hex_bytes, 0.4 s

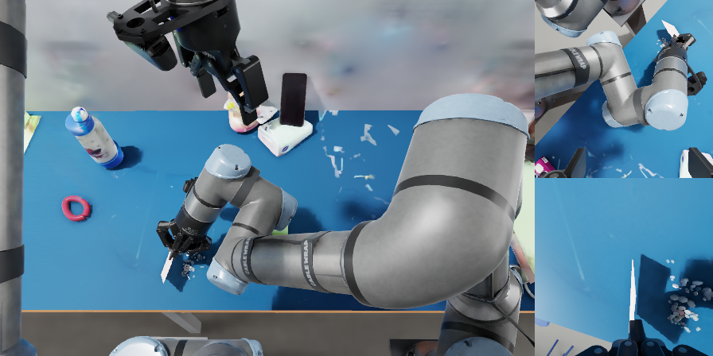R -224 855 274, -49 81 -33, 87 45 -19, 2. L -57 420 347, 12 98 -15, -68 19 71, 88. Camera 913, -1 87 49, 100 1 0

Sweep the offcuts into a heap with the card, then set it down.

7ED8FF7D17F87F97F7FF6800800800800800800000
